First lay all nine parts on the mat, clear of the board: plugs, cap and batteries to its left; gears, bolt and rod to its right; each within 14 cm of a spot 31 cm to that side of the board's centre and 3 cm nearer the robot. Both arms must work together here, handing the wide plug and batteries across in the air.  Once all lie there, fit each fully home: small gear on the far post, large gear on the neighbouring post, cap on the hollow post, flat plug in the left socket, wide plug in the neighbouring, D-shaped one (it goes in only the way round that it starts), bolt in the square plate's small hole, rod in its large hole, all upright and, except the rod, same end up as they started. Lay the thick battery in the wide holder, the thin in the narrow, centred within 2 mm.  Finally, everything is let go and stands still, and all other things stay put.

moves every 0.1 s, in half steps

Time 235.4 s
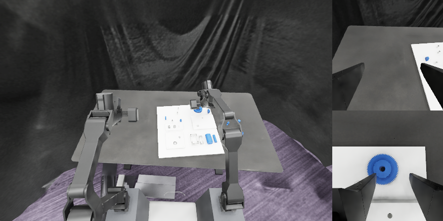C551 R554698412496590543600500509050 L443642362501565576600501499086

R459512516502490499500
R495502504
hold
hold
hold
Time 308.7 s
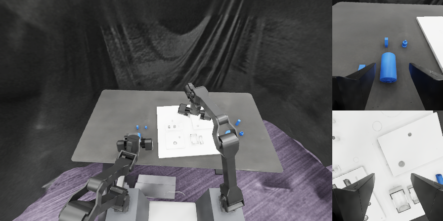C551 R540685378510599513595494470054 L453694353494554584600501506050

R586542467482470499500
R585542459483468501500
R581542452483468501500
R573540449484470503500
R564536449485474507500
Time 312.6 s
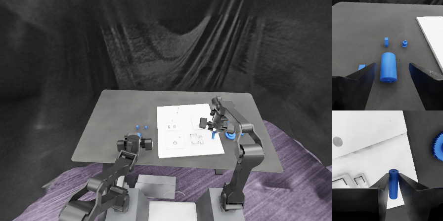C551 R565695360502600503597499475012 L453694353494554584600501506050

R475496513502504499500
R452490529503510501500
R425486539503512501500
R403486542504514500500
R386486539504516500500
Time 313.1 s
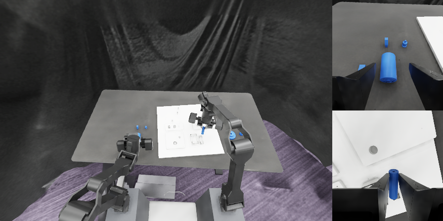C551 R551693367503600505595498468012 L453694353494554584600501506050

R378488531504518500500
R378488521504516500500
R382492512503516501500
R399494504503514501500
R420496497503510501500
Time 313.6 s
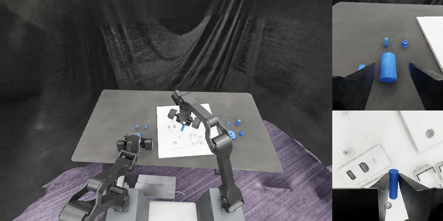C551 R520691371505600508589499455012 L453694353494554584600501506050

R453498497503506501500
R482500499
hold
hold
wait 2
L521496508503506501500
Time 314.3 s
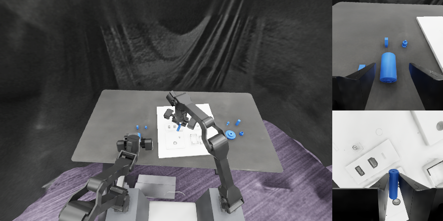C551 R516691371505600508588499453012 L453694353494554584600501506050

L580484525506526499500
L654472539511546499500
L711466533514562498500
L731472509515564495500
L705482488513556494500
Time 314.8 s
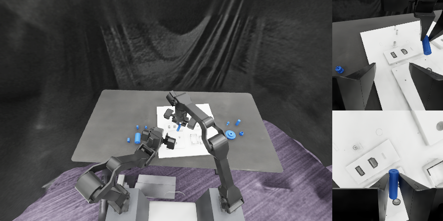C551 R516691371505600508588499453012 L491689359528547584595501468050

L640490480509536496500
L557498489504516498500
L511500499
hold
hold
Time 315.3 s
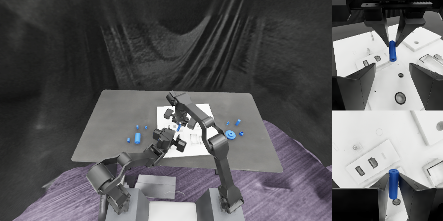C551 R516691371505600508588499453012 L508688356542543580588500453050

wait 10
R499500498500500500505
hold
hold
hold
hold
L504504505500498500482
L509506509502498499482
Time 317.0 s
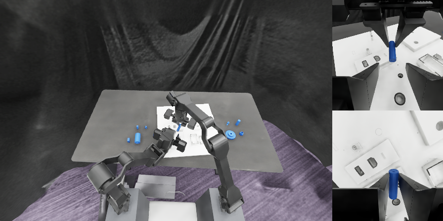C551 R516691371505600508588499453012 L509689357542543580588501453032

L509506511502500499492
L506504508500500500508
L505504506
L506504508
L506506508
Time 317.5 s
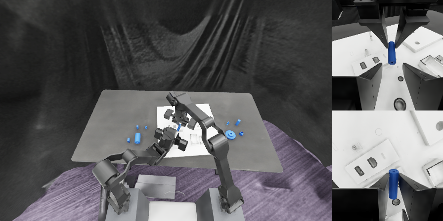C551 R516691370505600508588499453012 L511690359542543580588501453030

L504504509502498499500
L503504507
L504502505
L504502505
L504502505
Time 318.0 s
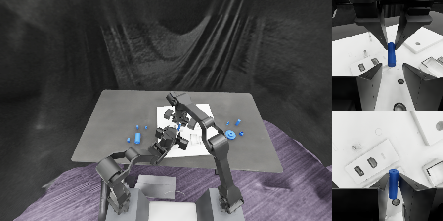C551 R516691370505600508588499453012 L512691360542542580589501454030

L503504507
L503504507
L505504506
L502502505
L502502505
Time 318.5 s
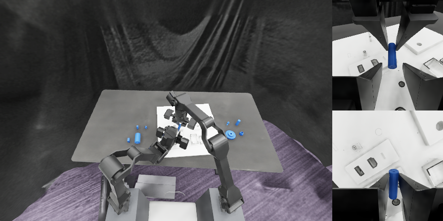C551 R516691371505600508588499453012 L512692362541542581589501454030

L503504507
L504502509
L502502504500500500477
L502500499500500500477
L500500500500500500489
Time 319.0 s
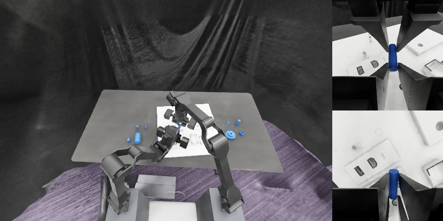C551 R516691371505600508588499453012 L513692363541542581589500454011

hold
hold
hold
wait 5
R500500500500500500523
R500500500500500500523
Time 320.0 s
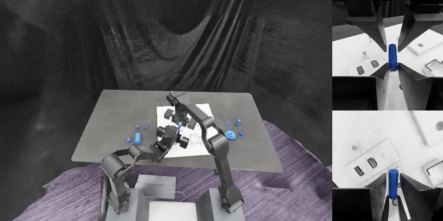C551 R516691371505600508588499453029 L513692363541542581589500454011

R500500500500500500514
hold
hold
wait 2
R501486502
R502472505
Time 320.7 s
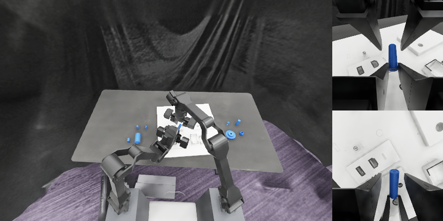C551 R516689371505599509588500453034 L513692363541542581589500454011

R505464506
R504464505
R503480503
R501494502
hold
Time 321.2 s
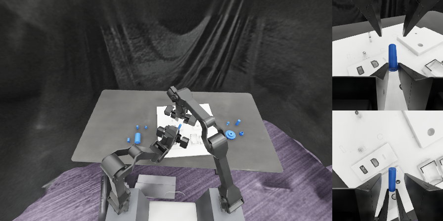C551 R517684372505599509588499453034 L513692363541542581589500454011

hold
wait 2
L478506501498496501500
L419518500495484502500
L349536492489468505500
L309548473485458505500
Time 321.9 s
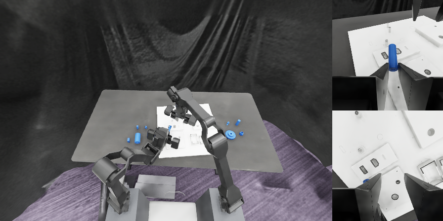C551 R517684372505599509588499453034 L498696363533546583593501463011

L307552454485456505500
L338548444486462504500
L397532457490474502500
L456512481496488500500
L492500497
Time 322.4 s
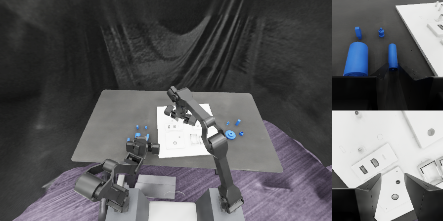C551 R517684372505599509588499453034 L465704353508555583599501490011

hold
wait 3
L500508500
L500516500
L497518499
L497514499
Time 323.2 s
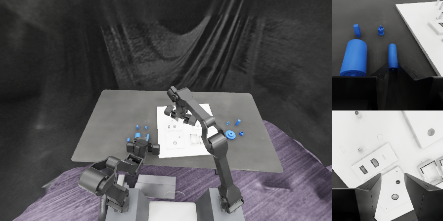C551 R517684372505599509588499453034 L465706353508554584599501490011

L500508500502500499521
L501504497500500500521
L499502498500500500513
hold
hold
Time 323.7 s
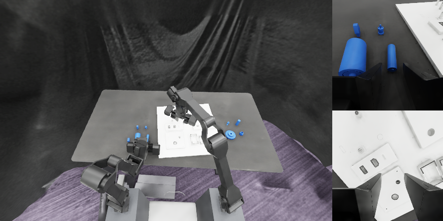C551 R517684372505599509588499453034 L465707353508553584599500490032

hold
hold
L500480500498500501500
L500462500
L501460502483500501500
L500468504470500503500
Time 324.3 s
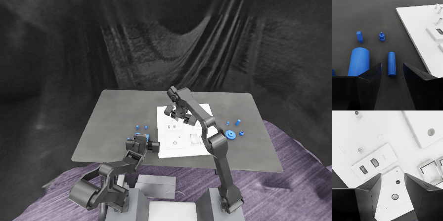C551 R517684372505599509588499453034 L465701354507560580600501490032

L501472502464500503500
L500478500464500503500
L501480502470500503500
L501484502475500503500
L501492502487500501500
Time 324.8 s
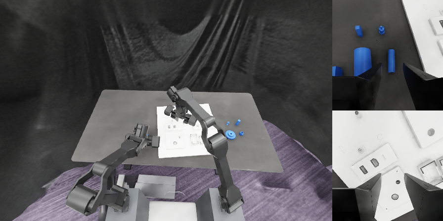C551 R517684372505599509588499453034 L465696354506579561599501490032

hold
hold
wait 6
R506500504
R521504512503500501500
R547508525505500502500
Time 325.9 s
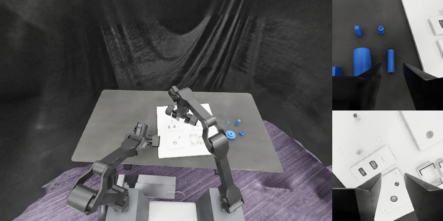C551 R519685373505599509588500453034 L466696354506579561599501490032

R571514536508500503500
R596516542512500503500
R618518541514500502500
R635520535518500501500
R648524525519498498500
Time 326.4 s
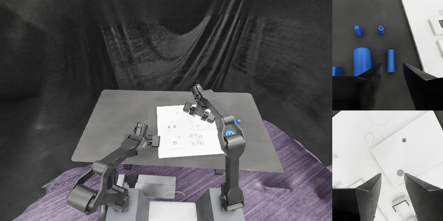C551 R547689383503598521588508454034 L466696354506579561599501490032

R657526512520498495500
R661526497520500491500
R662526479521502488500
R655522464519500485500
R645522451517500484500
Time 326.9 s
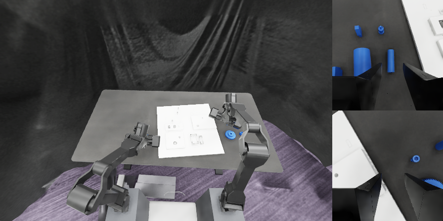C551 R587696379510592538589508456034 L466696354506579561599501490032

R630520443516500482500
R610518439513502481500
R591516439510502482500
R570512446507502486500
R551510457506500489500
